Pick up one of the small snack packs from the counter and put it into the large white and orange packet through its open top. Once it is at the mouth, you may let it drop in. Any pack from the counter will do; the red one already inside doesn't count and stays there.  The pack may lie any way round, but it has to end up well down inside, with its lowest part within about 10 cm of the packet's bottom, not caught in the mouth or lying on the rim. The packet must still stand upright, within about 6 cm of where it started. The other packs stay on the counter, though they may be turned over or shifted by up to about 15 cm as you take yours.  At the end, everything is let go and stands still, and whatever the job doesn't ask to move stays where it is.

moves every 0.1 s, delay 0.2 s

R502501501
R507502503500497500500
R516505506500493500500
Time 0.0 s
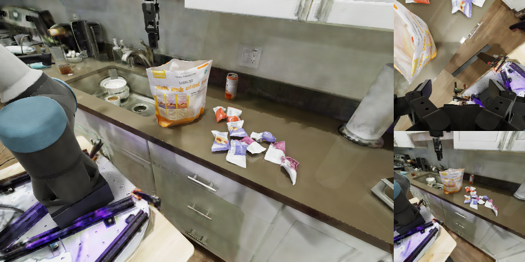C539 R471540390501600500510500400085

R525508509500488500500
R534512512500485500500
R540516515500482501500
R546521517499479501500
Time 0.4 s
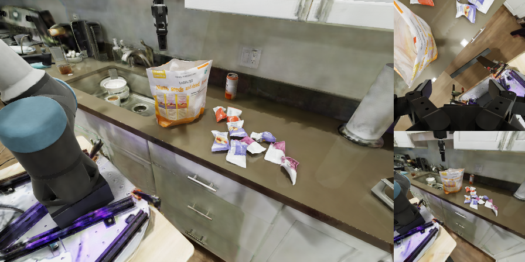C539 R478542393502600500519500402085

R551526518499477501500
R555531519499475500500
R557536519500474500500
R559542519500472500500
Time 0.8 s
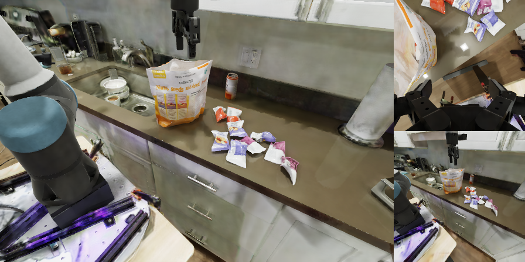C539 R495549399501600500544499410085

R559548518500472501500
R557553517499471501500
R554556516499471501500
R551559514500471501500
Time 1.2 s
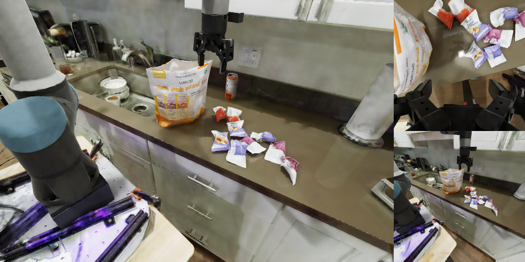C539 R516564406501600500572499431085

R547561512500473501500
R543562510500474501500
R537561508500475500500
R532558507500477500500
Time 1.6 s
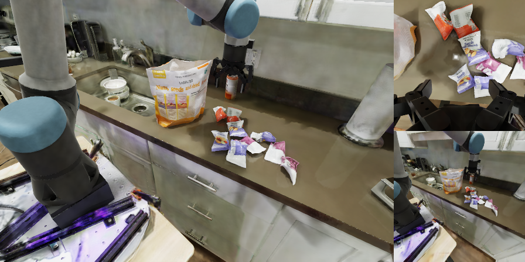C539 R534585411500600500592500460085

R526554505500480500500
R521547504499483501500
R516539502500486501500
R511530501500490501500
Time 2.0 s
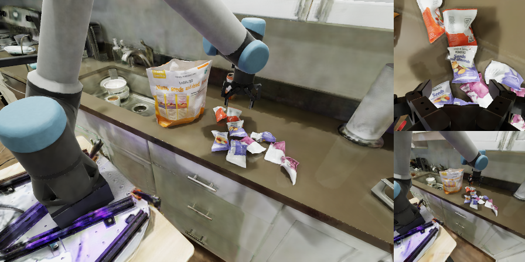C539 R545605413501600500599499487085

R507520500500494500500
R503510499
R500503499
hold
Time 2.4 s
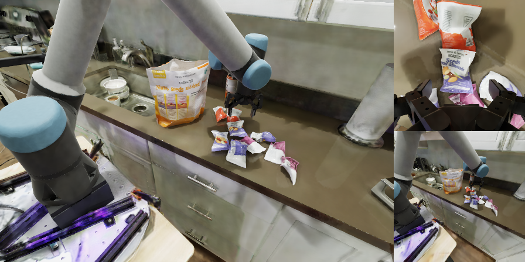C539 R550614414500600500600500499085

R499501499
hold
R499501499
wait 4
R497507501
R496512502500501501500
R495517503
R496513503
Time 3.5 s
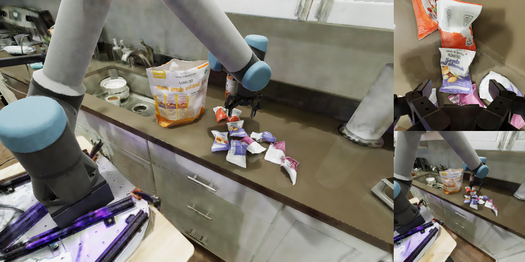C539 R549616414500600500600500500085

R496513503
R496514503500501500500
R496517503
R496516503500502500500
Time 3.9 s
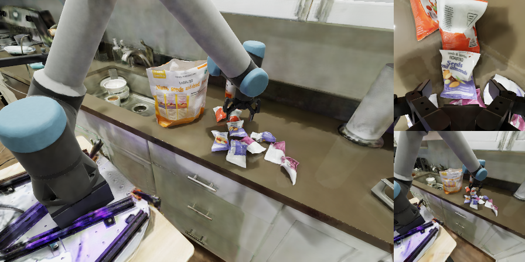C539 R548620414500600500600500498085

R497516503
R498517503
R498518502
R498516502
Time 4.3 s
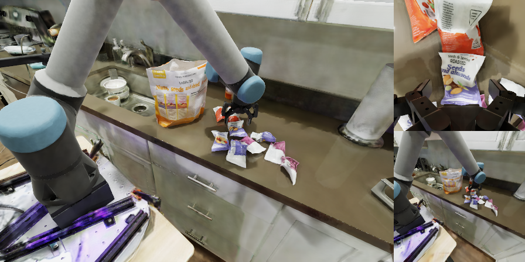C539 R547626415500600500600500496085

R498514501
R499512502
R499507501500500500460
R499503501500500500460
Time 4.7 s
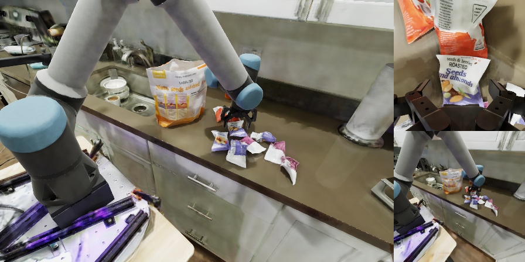C539 R547631415500600500600500496085

R499501501500500500460
R499500502500499500460
R499500501500499500460
R499500501500500500460
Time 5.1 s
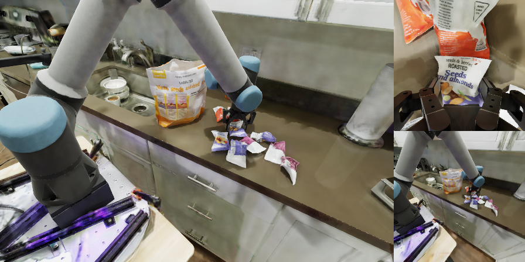C539 R547632415499600500600501496060

R500500501500500500460
hold
hold
hold
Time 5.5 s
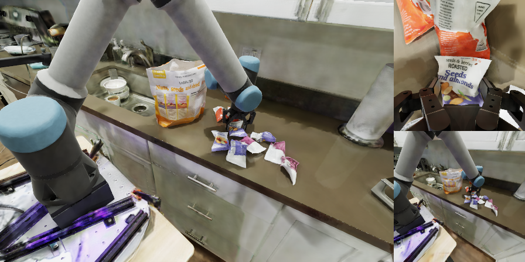C539 R547632415499600500600501497060

hold
R500494500
R500488500
R500474500
R501464501
R502455501
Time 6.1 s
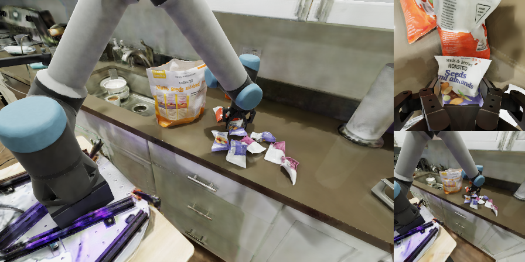C539 R547630415499600500600501497060

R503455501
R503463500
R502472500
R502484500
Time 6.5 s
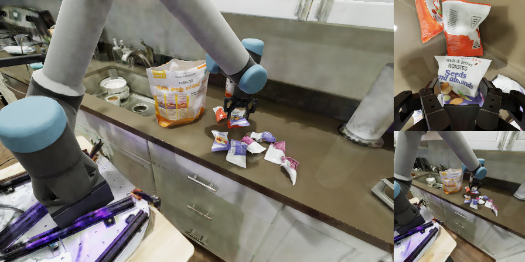C539 R547617415499600500600501497060

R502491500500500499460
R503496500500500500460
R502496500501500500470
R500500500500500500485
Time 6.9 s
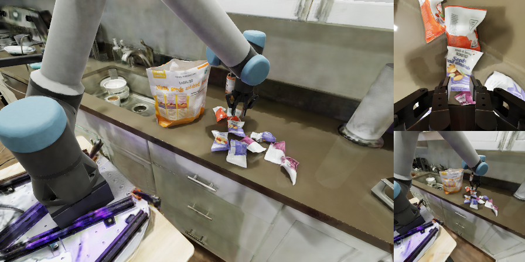C539 R547612415499600499600501497022

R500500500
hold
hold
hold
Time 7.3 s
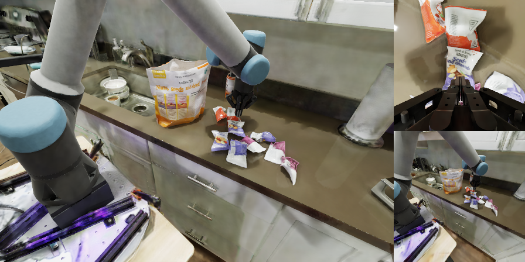C539 R547612415499600499600501497001

hold
R500501500500501500540
R500503500500503500540
R500505500500503500540
R500506499500503500540
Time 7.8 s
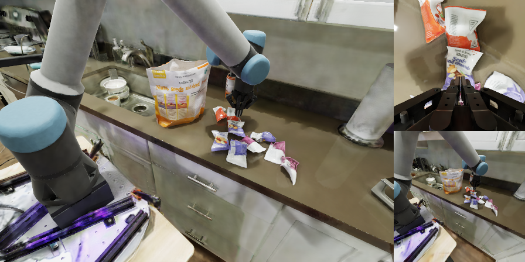C539 R547612415499600499600501497009

R500506499500503500540
R499506499500503500540
R499506499500503500533
R499506499500502501520
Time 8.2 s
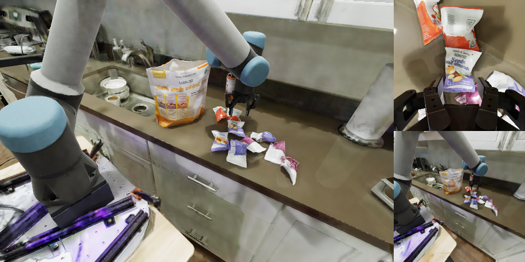C539 R547613416499600500600501493058

R499506499500502501508
R499505499
R499505499500502500500
R499505499
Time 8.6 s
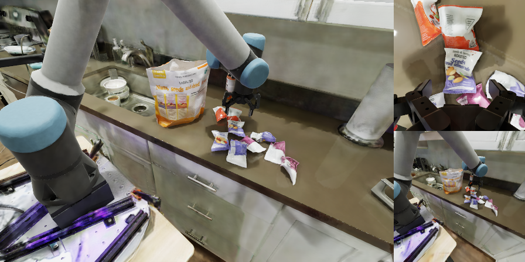C539 R547614416499600500600501490085

R499505499500502500500
R499505499500502500500
R499505499
R499506499500502500500
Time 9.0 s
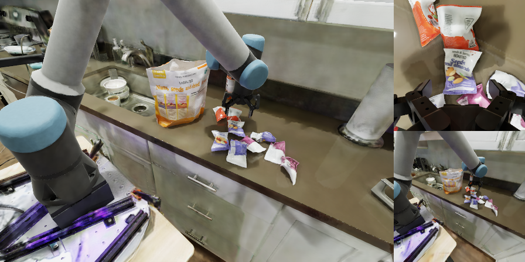C539 R547615416500600500599500488085

R499506499
R499506499500502500500
R499505499
R499504499
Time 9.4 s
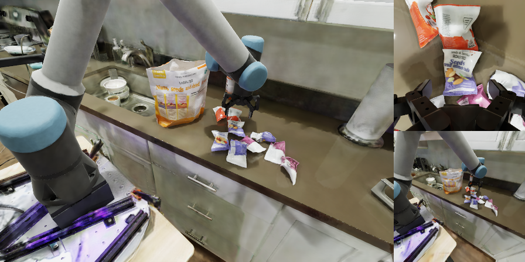C539 R547616416500600500599500486085

R499503498
R499503498
R499502499
hold
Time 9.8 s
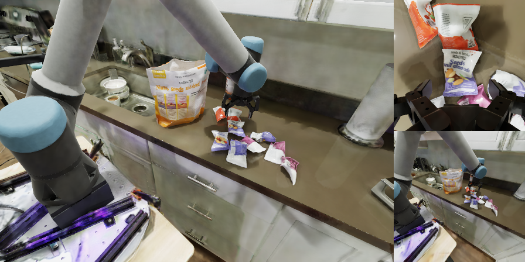C539 R547617415500600500599500486085

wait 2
R500506501500501501500
R500512503
R501516504
R501515504
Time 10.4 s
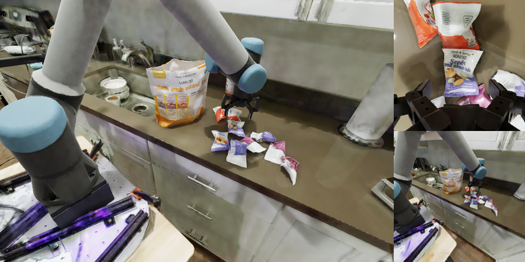C539 R546618415499600500599501485085

R501515504
R501515504
R501511503
R501511502
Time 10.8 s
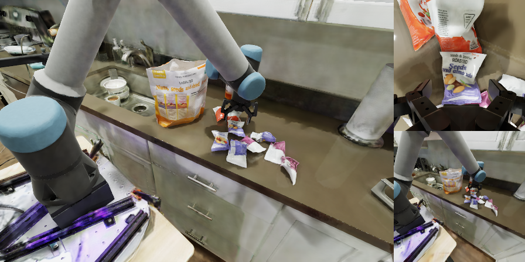C539 R547624416499600500599501484085

R500512502
R500516502
R500511502
R500509501
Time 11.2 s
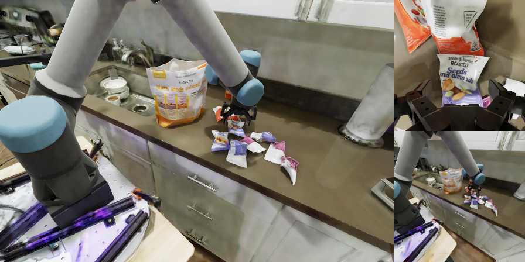C539 R547629417499600500599501484085

R500507501
R500505501500500500460
R500502501500500500460
R500499501500500499460
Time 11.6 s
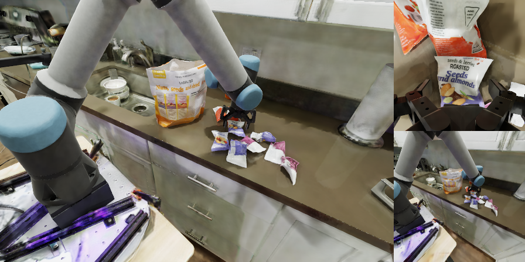C539 R547632417499600500599501484084

R500499502500500499460
R500499501500500500460
R500499501500500500460
R500499501500500500460
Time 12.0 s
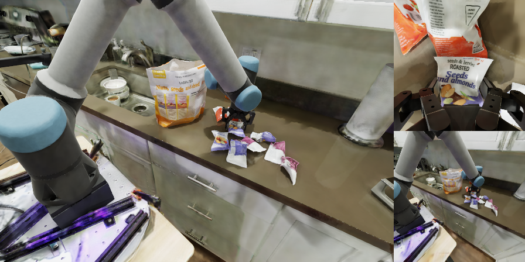C539 R547633417499600500599501484060

hold
hold
hold
hold
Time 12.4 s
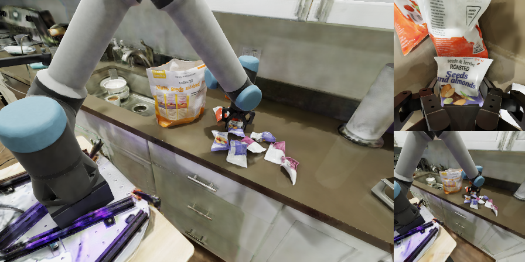C539 R547633417499600500599501484060

R501493500
R501487500
R501473500
R501464500
R501456501
R502456501
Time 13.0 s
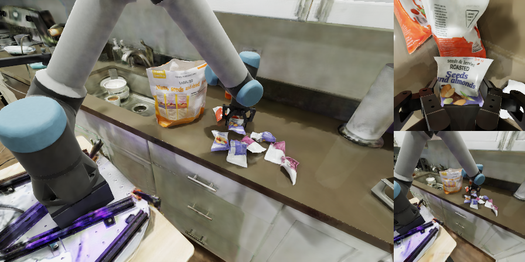C539 R546627417499600500599501484060

R502465500
R501474500
R501487500
R501493500
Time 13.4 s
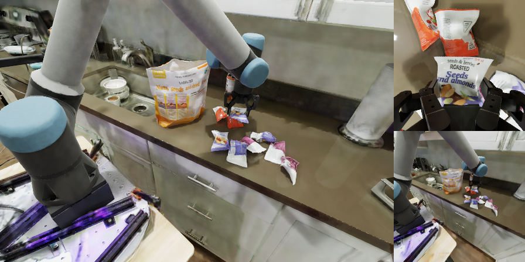C539 R547614417499600500599501484060

R502498500
R501498500
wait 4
R498490497504499500490
R495481494508498500490
R488466492515496501490
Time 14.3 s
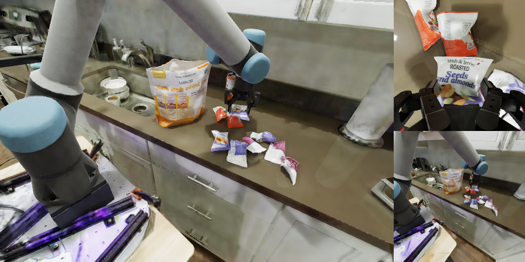C539 R547611417499600500599501484060

R483459493519495501490
R477455495521494502490
R474457497521494501490
R471459501521494502490
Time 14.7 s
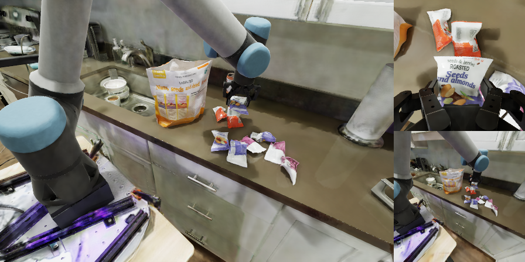C539 R542599415498598519599504490060

R469460503521494501490
R466462506521494502490
R464463507521494502490
R463464509521494502490
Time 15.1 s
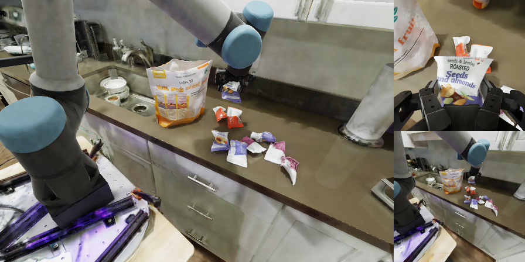C539 R532584416494590543600507499060

R463466511521494502490
R462468512521494501490
R462468513521494502490
R461469514521494502490
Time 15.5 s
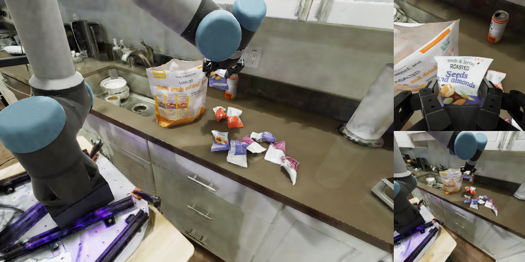C539 R519571420488575565599508509060

R461470515521494502490
R461471516521495501490
R461470516521495501490
R461471517521494502490
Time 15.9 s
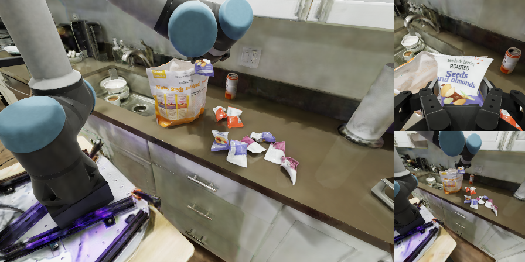C539 R505559425481556581598506518060

R461471517521494502490
R468477515517495501490
R475482512514497501490
R487492507507498501490
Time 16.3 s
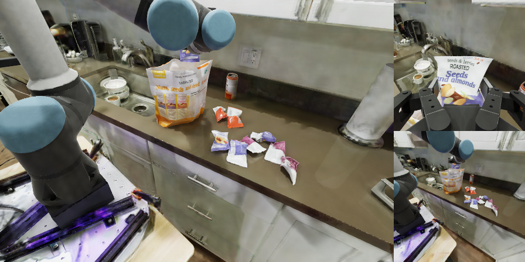C539 R491548431475533591596502526060

R495497503503499500490
hold
hold
hold
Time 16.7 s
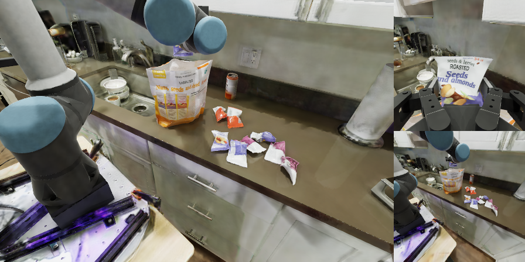C539 R487545434472524593596500529061

hold
R498504505
R497508509
R496510512
R496512510
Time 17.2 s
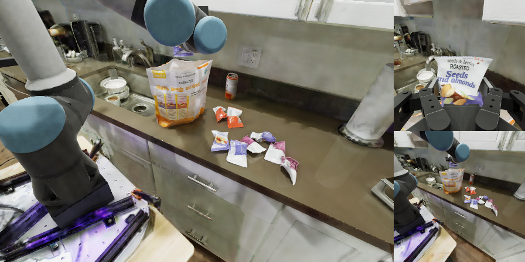C539 R487545435472524593596499529061

R496514508
R496516507
R498512505
R498513504
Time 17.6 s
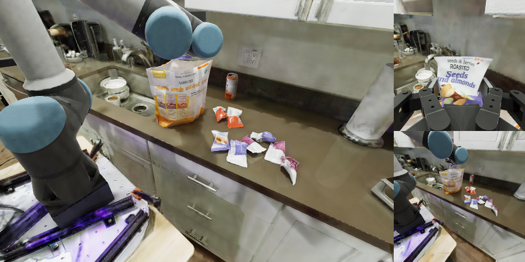C539 R486549438472525593596499529061

R498514503
R497518503500500502490
R498513502
R499511501
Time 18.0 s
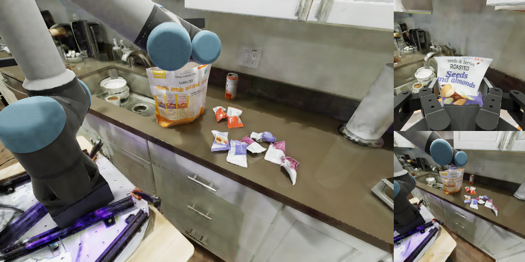C539 R485554440472525593596499529061

R499510500
R499508500500500501524
R499505500500500501524
R499502500500500501524
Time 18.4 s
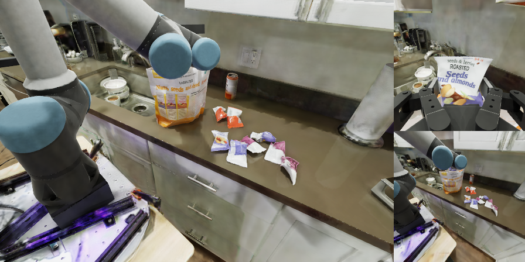C539 R485557440472524593596500529061

R499502500500500500517
R499501500500500500505
hold
hold
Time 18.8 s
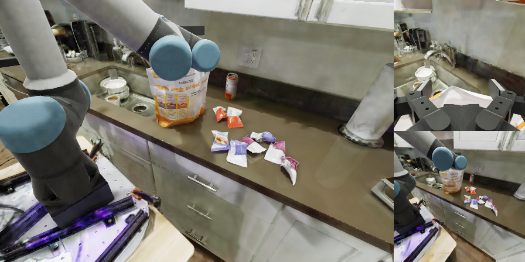C539 R485558440472524593596500529085

hold
hold
hold
hold
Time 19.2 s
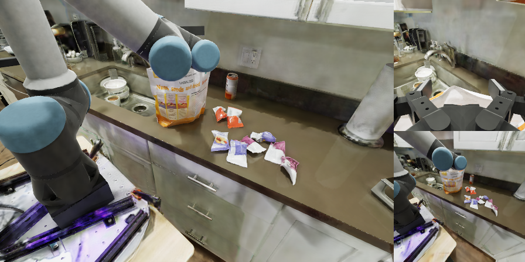C539 R485558440472524593596500529085

hold
R500495498497500499500
R501489496494500498500
R502482494488500496500
R503479493484500495500
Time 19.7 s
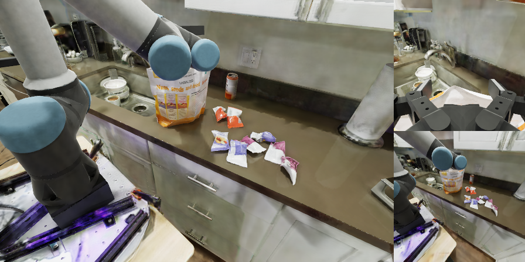C539 R485557440472526592596501529085

R503478491482500494500
R503478490482500494500
R504478490482500494500
R504477490481500494500
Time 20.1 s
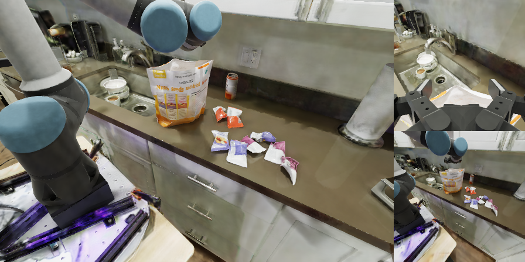C539 R485551437474545586596501529085

R503477489481500493500
R503477489481500493500
R503478488481500493500
R503478488481500494500
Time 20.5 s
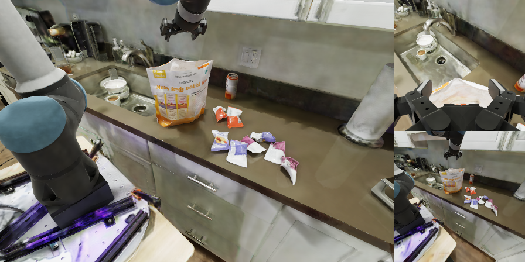C539 R486543433478565572596501529085

R502482489485500495500
R502485492488500496500
R502491495494500498500
R501494498
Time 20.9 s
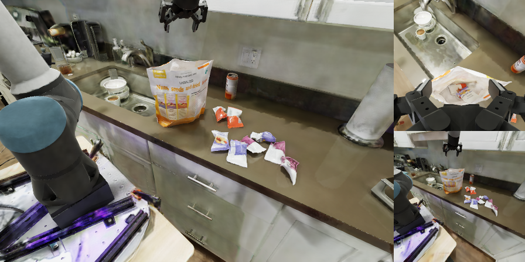C539 R487537429482581557596501529085

R501498500
R501498500
R501498500
R501498500
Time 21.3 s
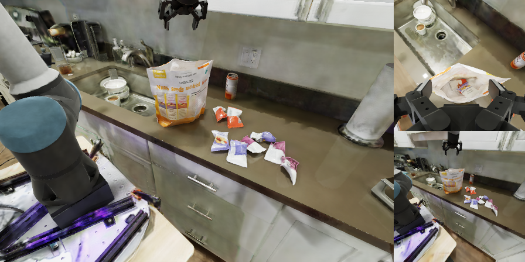C539 R487536428483583553596501529085

hold
hold
hold
hold
hold
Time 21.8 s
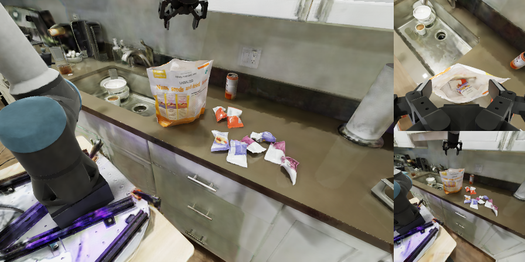C539 R487535428483583553596501529085

hold
hold
hold
hold
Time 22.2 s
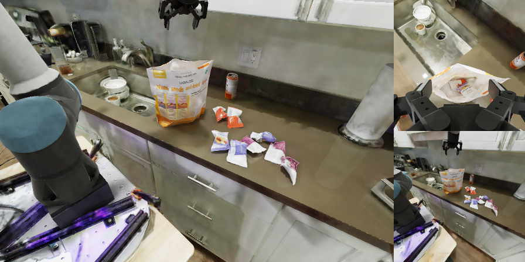C539 R487535428483583553596501529085

hold
hold
hold
hold
